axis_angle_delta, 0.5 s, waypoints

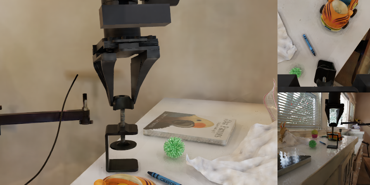R 390 104 122, 8 -20 -98, -96 -26 -3, 35. Camera 421 -465 253, 0 98 -21, 100 0 0

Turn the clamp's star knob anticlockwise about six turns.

position: 0.2 -0.2 0.2; rotation: -0.18 -0.19 -0.97 3.4; gripper: 3.5
